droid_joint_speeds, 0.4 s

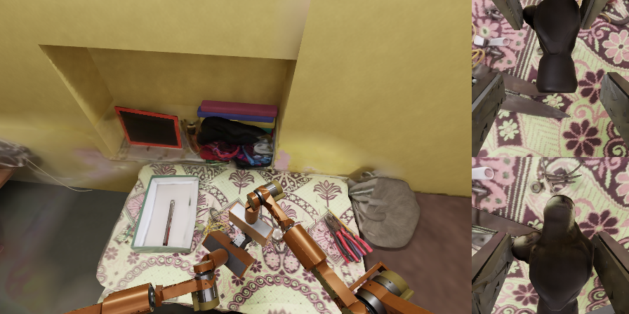R joints 149 -107 -96 -53 -4 88 70, 550 -47 141, 0 0 -100, -62 -79 1, 39. L joints 50 101 -33 -76 11 61 -42, 504 -13 163, 43 -33 -84, -62 -78 -1, 47. Base. Camera 255 1 995, 62 0 -78, 1 -100 0

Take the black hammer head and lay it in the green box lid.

[0.00, 0.00, 0.00, 0.00, 0.00, 0.00, 0.02, 1.00, -0.13, -0.02, 0.12, 0.24, -0.09, -0.18, -0.17, 1.00, 0.000, 0.000, 0.000]
